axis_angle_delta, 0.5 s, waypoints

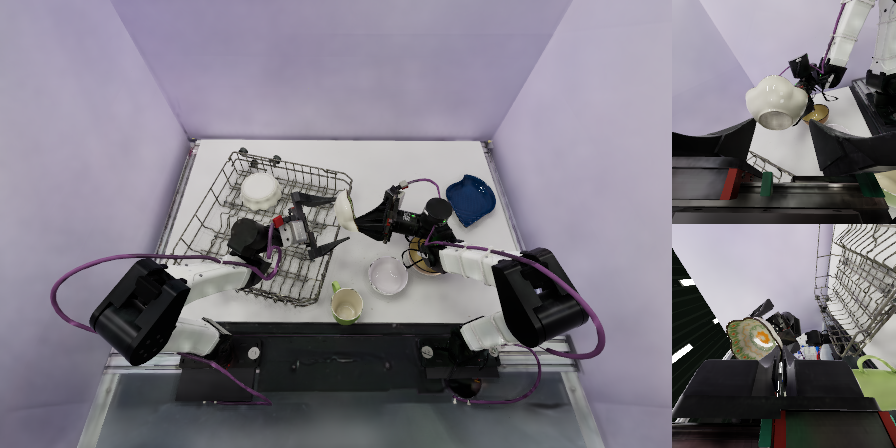R 258 -37 240, 25 97 2, -18 6 -98, 6. L 250 4 270, 17 -95 26, -88 -26 -40, 91. Camera -111 12 857, 51 0 -86, 0 -100 0

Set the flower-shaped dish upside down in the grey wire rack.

right position: 0.0 0.0 0.0; rotation: 0.27 0.96 0.01 0.1; gripper: 0.0
left position: 1.5 -1.4 0.2; rotation: 0.10 0.70 0.71 2.2; gripper: 9.1
